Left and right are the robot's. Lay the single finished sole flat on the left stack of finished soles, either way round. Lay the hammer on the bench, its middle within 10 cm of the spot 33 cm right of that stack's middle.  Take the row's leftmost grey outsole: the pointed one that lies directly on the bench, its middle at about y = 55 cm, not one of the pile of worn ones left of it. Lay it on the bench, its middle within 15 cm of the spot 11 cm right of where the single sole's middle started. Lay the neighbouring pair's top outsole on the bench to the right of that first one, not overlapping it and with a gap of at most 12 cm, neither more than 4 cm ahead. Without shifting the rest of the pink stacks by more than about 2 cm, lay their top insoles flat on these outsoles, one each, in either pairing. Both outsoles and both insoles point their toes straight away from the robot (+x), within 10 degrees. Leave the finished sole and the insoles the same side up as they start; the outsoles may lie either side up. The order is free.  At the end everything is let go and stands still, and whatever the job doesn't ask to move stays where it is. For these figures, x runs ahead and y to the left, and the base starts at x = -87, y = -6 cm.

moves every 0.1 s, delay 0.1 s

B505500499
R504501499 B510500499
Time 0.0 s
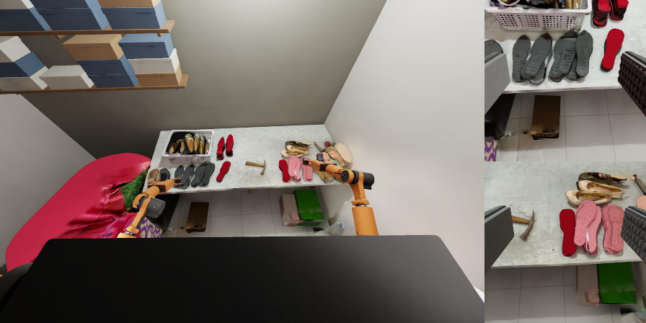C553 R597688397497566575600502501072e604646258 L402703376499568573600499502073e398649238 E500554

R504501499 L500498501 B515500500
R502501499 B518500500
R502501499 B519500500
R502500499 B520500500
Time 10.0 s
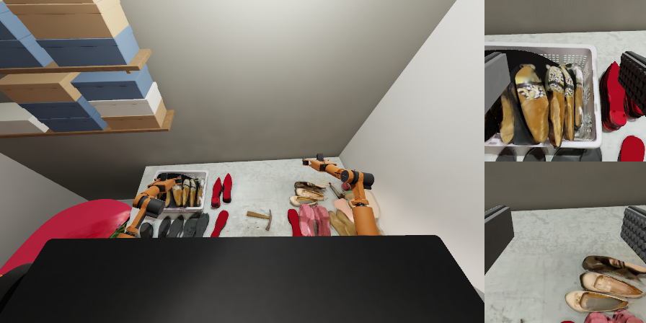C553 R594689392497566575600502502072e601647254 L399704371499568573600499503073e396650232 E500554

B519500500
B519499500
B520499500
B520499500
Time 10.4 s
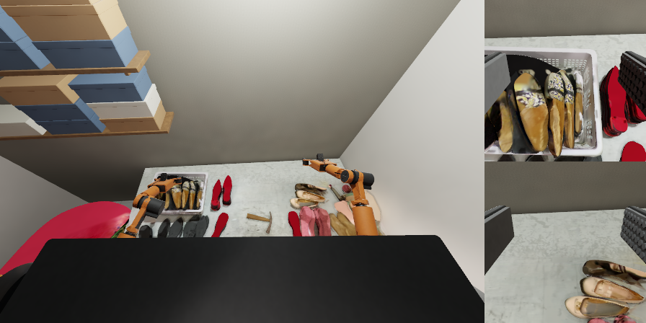C553 R591686399497566575600502502072e598644260 L397700378499568573600499503073e393646239 E500554

B520499500
B520500500
B520499500
B520499500
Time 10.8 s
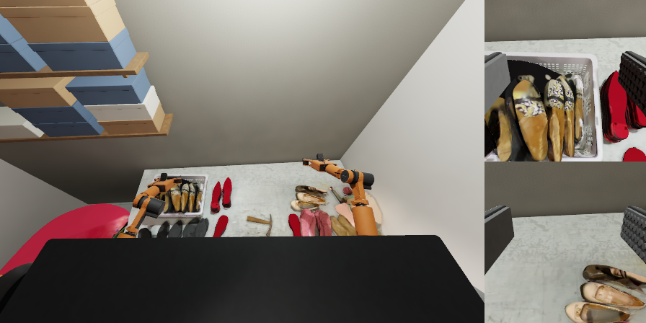C554 R597693394498566575600502501072e603651255 L403707374499568573600499502073e398653236 E500554

B515499500
B510500500
B505500500
hold
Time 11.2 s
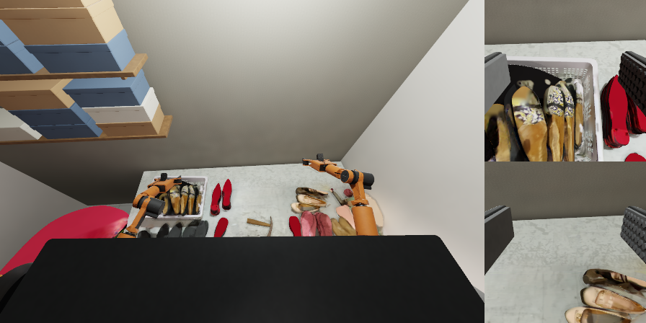C553 R597686398498566575600502501072e604644259 L402701378499568573600499502073e398647239 E500554

hold
hold
L504507498499500500500e501500501
L515526493495502500500e505501503
L529549484491504500500e510501505
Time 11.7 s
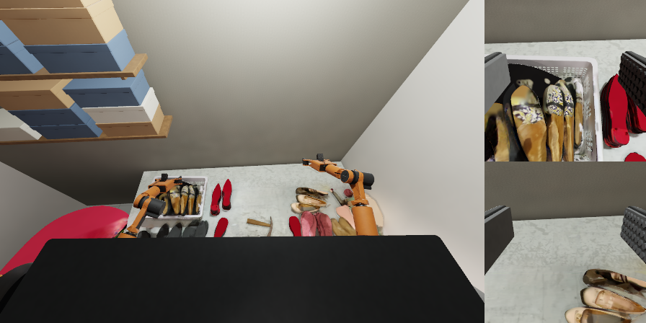C553 R597686398498566575600502501072e604644259 L404704377499570572600499502073e399647240 E500554

L542568474488505500500e514501505
L553577464485507501500e518501508
L558581454484509501500e520501509
L559581444483510502500e521500509
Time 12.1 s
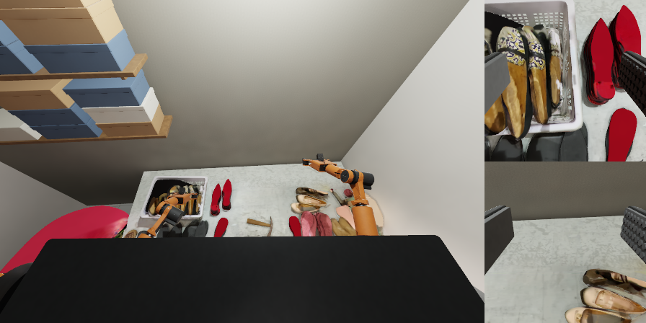C553 R597686398498566575600502501072e604644259 L423734363505583556600499493073e405647242 E500554

L557576437484511503500e521500509
L551566435485512503500e520499508
L542553438487511503500e519499508
L532542445490509504500e516499506
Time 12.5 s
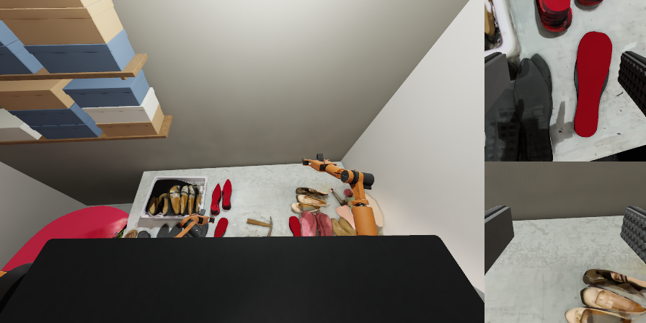C553 R597686398498566575600502501072e604644259 L446765336509594534597500477073e413647246 E500554

L522530458492507503500e512499505
L512516476495505502500e507499503
L504505491e502500500
hold
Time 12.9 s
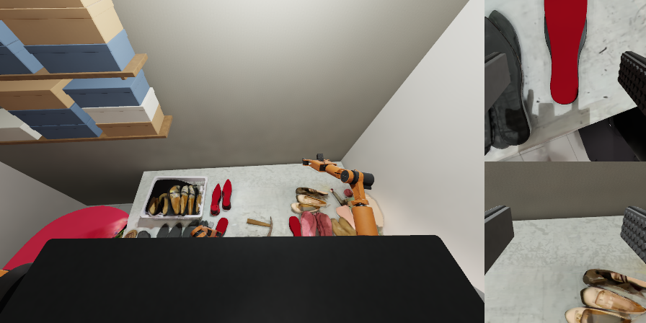C553 R597686398498566575600502501072e604644259 L455776322508597524595500468073e418647248 E500554

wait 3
R500503500e500500501
R499512501498498498500e497500503
R498524501496496495500e494499507
R496535500494495494500e491499509
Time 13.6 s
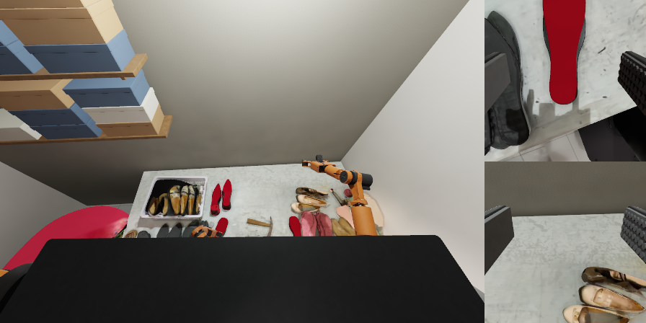C553 R597690398498568573600500503072e603644260 L455776321508597524595500468073e418647248 E500554

R492544499493493492500e489498511
R488552497492491491500e487498513
R484558492490488490500e485497515
R478562487489486489500e483496516
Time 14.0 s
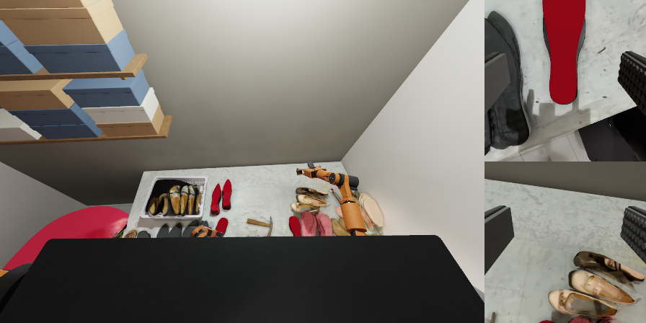C553 R593711396499576565598487517072e598643265 L455776321508597524595500468073e418647248 E500554

R473564482489484489500e482495517
R467565476488481489500e481494517
R463563470488479490500e481493518
R460558465488478490500e481493517
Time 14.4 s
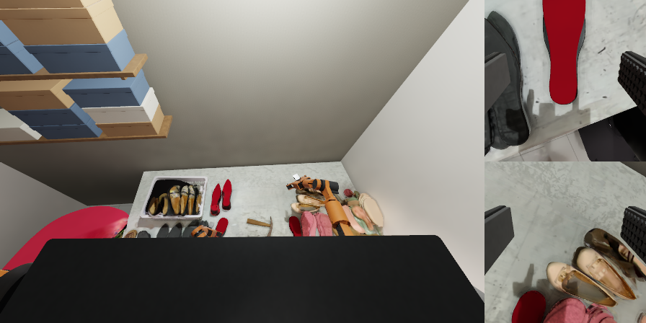C553 R581739387498587550586476546072e590641272 L455776321508597524595500468073e418647248 E500554

R459553460489477491500e481492517
R458547457490476492500e482492515
R459539457491476493500e483491515
R462534456491477494500e484491515
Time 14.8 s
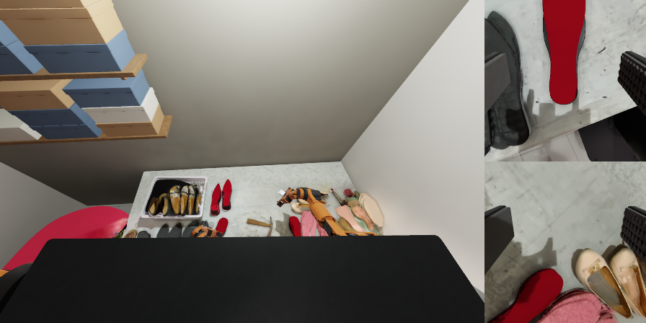C553 R564761369495594534559475577072e582638279 L455776321508597524595500468073e418647248 E500554

R466526460492479496500e486491514
R471521463493481497500e489492511
R477515470495485498500e491495507
R483509478497489499500e492496504
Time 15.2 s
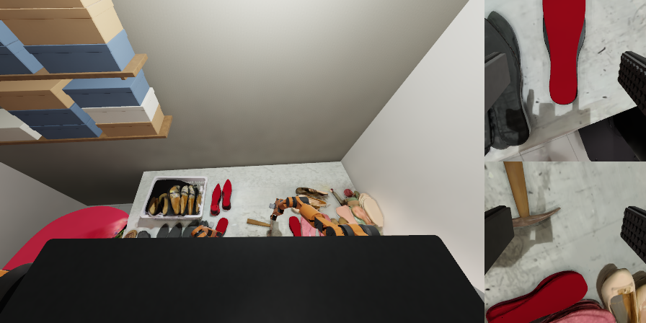C553 R551772352492597521531482593072e577634284 L455776322508597524595500468073e418647248 E500554

R491504488499494499500e495497502
R496502494e498499500
hold
hold
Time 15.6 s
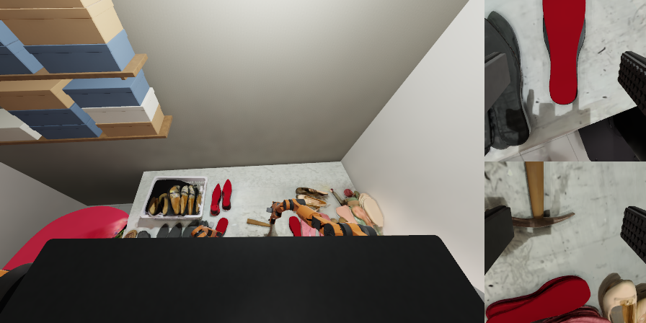C553 R548773348492598519523483596072e575633285 L455776322508597524595500468073e418647248 E500554

hold
hold
R500505500492500497484
R502506497487500495484
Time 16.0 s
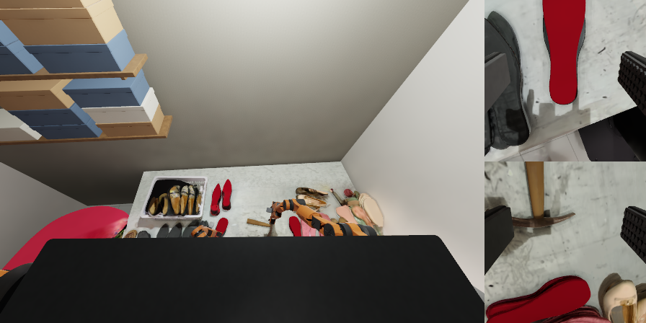C553 R547774346493598516523486596070e574633287 L455775322508597524595501467073e418648248 E500554

R504507504490500495488 L500502500
R499510506496499500500e491517504 L498508496e487522493
R499514501499499504500e501519495 L499510498e488514500
R499514499501500505500 L500507499
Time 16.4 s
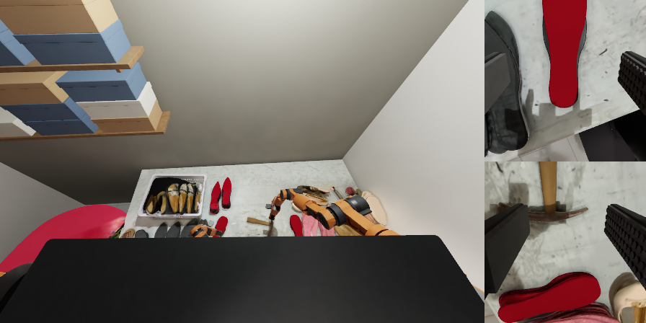C554 R549775339495600506520495598054e573633288 L456777312507597524595501470073e419654235 E500554

R500514497501500505500 L501505499
R501514497500500506500 L501505499
R501513498500500505500 L501505499
R501514497500500505500 L501506499e491512499
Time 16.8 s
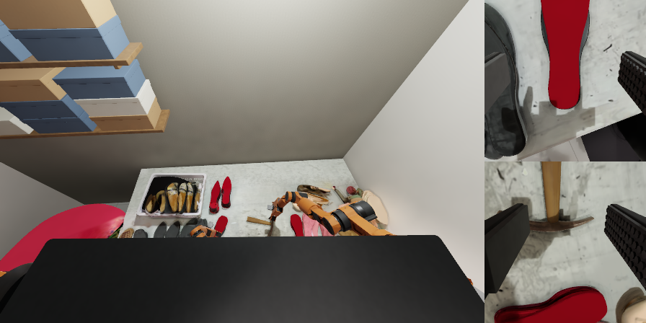C553 R547772346487599507522496597054e575632291 L454775320508597524594501467073e414649246 E500554

R500514497501500505500 L501506499e489513499
R501514498501500505500 L501507498
R501515496500500505500e509517496 L502507498
R499512498500501506500e505508504 L501506499e494511497
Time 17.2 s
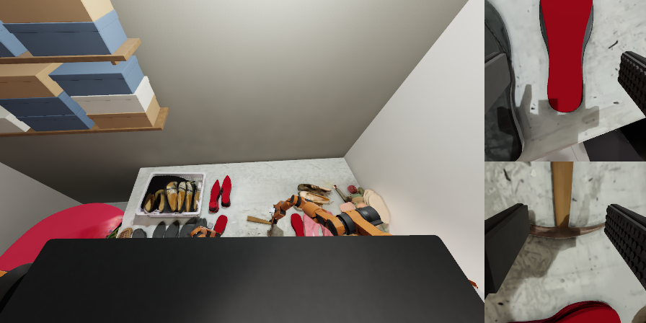C553 R548778344479597508522497597054e579637290 L454781320508597524594501467073e413654248 E500554

R498513499501499506500 L502507498
R499513495499501505500 L502504499
R499513499501500505500 L503507498
R500514498501500505500 L502507498
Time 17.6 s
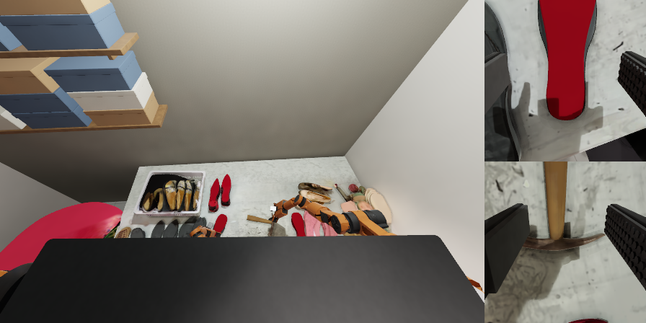C553 R547775343471595509521497598054e582634289 L454778319507597524595501467073e412651247 E500554

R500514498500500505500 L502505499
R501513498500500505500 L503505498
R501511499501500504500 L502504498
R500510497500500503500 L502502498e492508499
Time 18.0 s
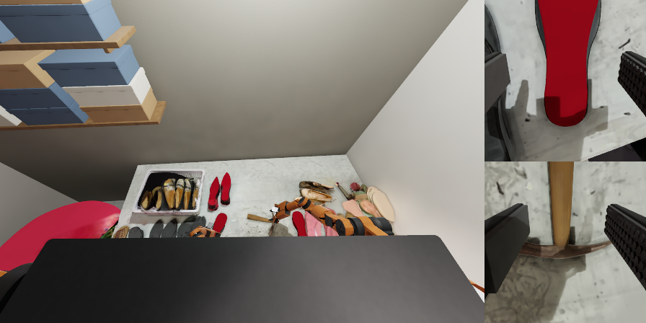C553 R547772345464593509520498598054e587634290 L454776320507597524595501469073e413649248 E500554

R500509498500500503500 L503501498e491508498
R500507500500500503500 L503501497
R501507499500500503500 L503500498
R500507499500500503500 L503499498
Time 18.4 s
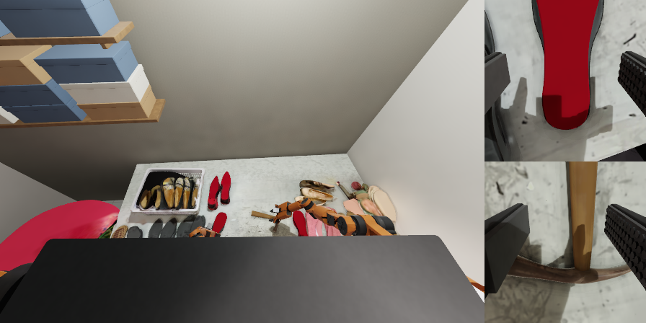C554 R550777338460591509520499598054e591638285 L457781313507597524595501468073e414654242 E500554

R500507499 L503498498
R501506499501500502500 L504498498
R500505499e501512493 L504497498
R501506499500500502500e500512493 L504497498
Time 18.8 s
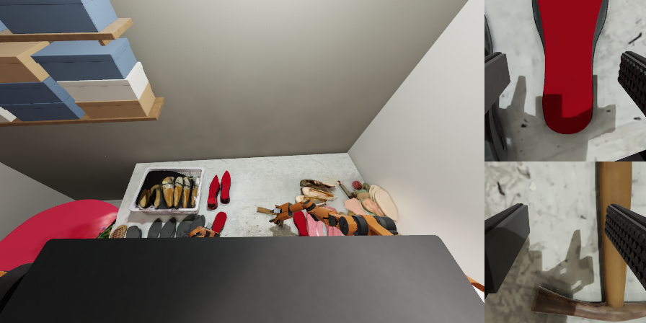C553 R545773340457590510520499598054e587635287 L451777316507597524595501468073e409651245 E500554

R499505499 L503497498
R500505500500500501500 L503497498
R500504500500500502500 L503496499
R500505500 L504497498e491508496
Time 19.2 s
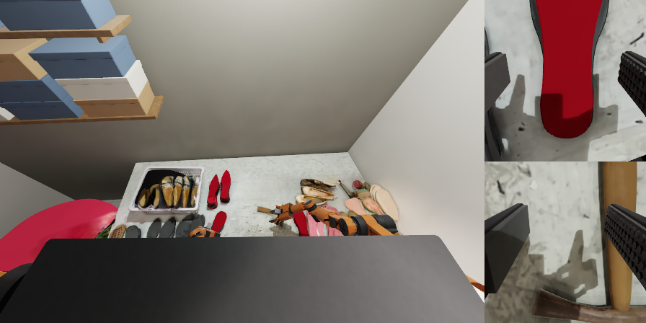C554 R551774337454589509519500598054e594637285 L457778313507597525595501469073e415652241 E500554

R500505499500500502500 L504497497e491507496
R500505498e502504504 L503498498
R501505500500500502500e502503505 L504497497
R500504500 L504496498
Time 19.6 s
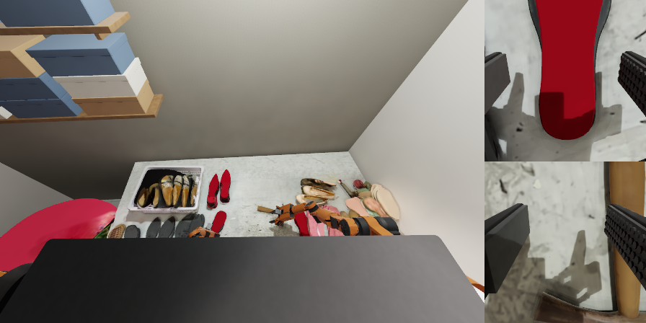C554 R544772338452587509520501598054e588636286 L450776315507597524595501468073e406651244 E500554

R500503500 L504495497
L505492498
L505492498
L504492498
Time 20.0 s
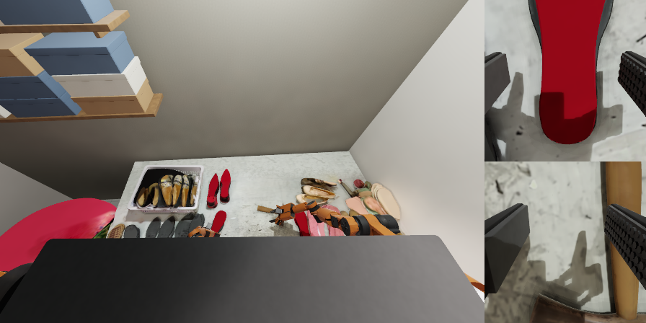C554 R544771338451587509520501598054e588635287 L450776315507597524595501468073e406650244 E500554

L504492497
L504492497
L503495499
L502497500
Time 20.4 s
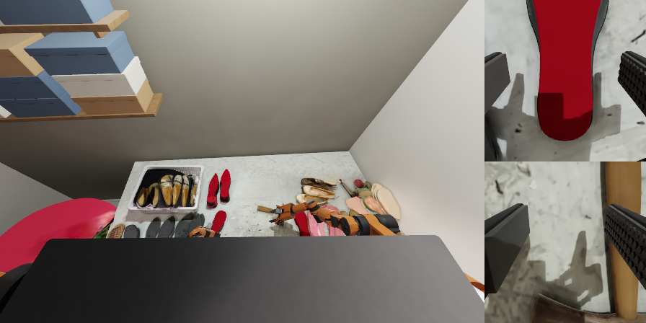C554 R544771338451587509520501598054e588635287 L451774315507597524595501468073e406650244 E500554

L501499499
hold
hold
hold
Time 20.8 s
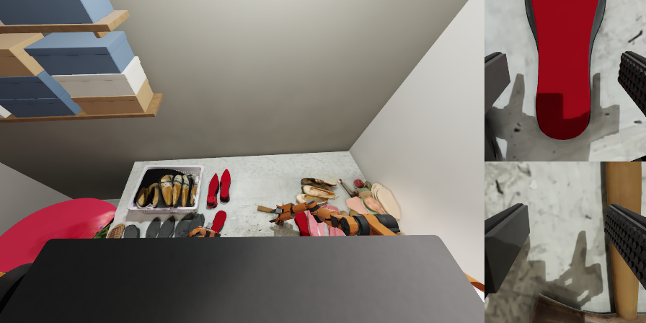C554 R544771338451587509520501598054e588635287 L451774315507597524595501468073e405651243 E500554

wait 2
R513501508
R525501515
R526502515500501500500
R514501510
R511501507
